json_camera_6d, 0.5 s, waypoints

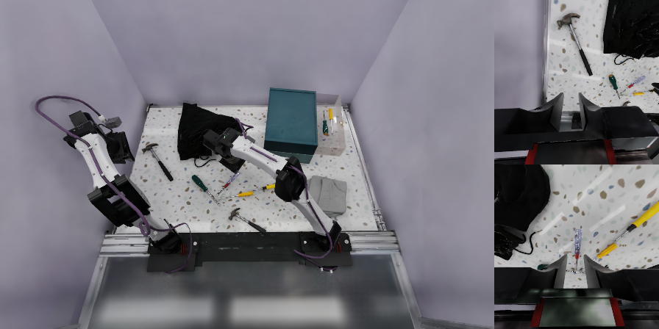R -61 16 988, 17 19 97, 80 55 -25, 37. L -467 -21 887, 2 8 100, 97 -23 0, 30. Camera 964, 0 -49 -87
{"right": {"position": [-0.061, 0.016, 0.988], "rotation": [0.581, -0.812, 0.056, 0.796, 0.553, -0.246], "gripper": 0.037}, "left": {"position": [-0.467, -0.021, 0.887], "rotation": [-0.227, -0.970, 0.082, 0.974, -0.228, 0.003], "gripper": 0.030}}

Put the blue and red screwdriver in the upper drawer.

{"right": {"position": [-0.066, 0.026, 0.989], "rotation": [0.588, -0.809, -0.003, 0.777, 0.566, -0.276], "gripper": 0.036}, "left": {"position": [-0.468, -0.021, 0.887], "rotation": [-0.227, -0.970, 0.081, 0.974, -0.228, 0.004], "gripper": 0.030}}
